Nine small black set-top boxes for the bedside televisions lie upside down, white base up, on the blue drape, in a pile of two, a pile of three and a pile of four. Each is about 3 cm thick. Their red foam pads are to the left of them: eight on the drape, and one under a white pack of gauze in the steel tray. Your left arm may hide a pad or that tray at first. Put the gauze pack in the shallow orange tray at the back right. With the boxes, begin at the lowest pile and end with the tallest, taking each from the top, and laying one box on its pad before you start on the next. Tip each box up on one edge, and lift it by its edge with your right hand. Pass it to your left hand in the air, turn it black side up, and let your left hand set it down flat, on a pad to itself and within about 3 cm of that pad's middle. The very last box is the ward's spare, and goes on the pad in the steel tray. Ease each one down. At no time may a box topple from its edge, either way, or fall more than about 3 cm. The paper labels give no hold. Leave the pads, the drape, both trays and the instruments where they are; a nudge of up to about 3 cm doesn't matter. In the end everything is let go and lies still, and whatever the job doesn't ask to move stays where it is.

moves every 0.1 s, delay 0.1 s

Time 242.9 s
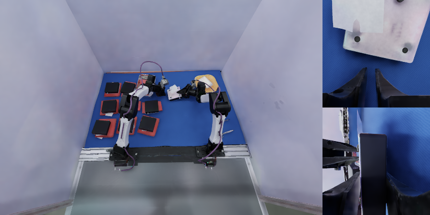C562 R537727410417529548535594504032 L511730409581554521532489406012

R495467489505494501490 L489463481504508494500
R491460481512491499490 L488456479505508494505
R488461473516488497490 L485454479506507494505
R486468465519485496490 L482454473504507495509
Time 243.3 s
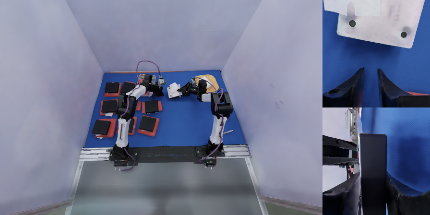C562 R537718409416525548535593512032 L507725406584552518528488405020

R483470462522483495490 L481453471504506495506
R482473462523482495490 L483453469504506495508
R483476463524482495490 L485455466504507495505
R484478463525482495490 L487456465504507495508
